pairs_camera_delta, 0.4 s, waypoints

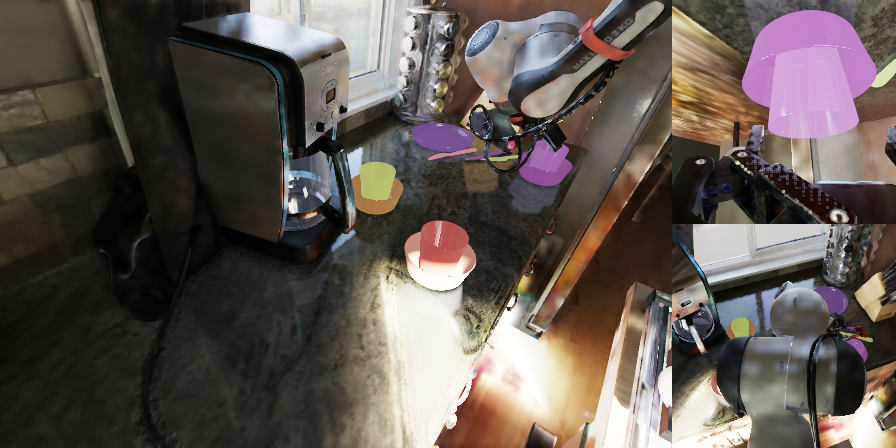R 502 -202 833, 69 39 60, -29 -62 73, 88. Camera 442, 2 -79 -61

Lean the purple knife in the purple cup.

position x=-6 y=-37 z=+6 rotation rx=-4.6 ry=-6.6 rz=+6.6 grip=-44
